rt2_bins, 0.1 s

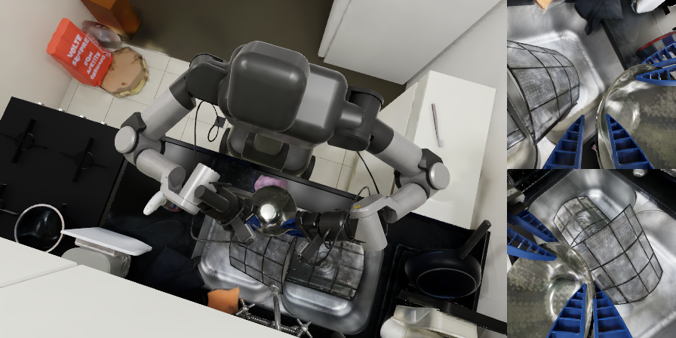R 350 44 160, 19 64 -74, 81 -53 -25, 7. L 328 143 142, 28 -65 -71, -42 -75 51, 26. Camera 316 23 1099, -15 -5 -99, -30 95 0

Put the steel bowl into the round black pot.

0 128 128 128 128 128 128 255 128 128 128 128 128 128 180
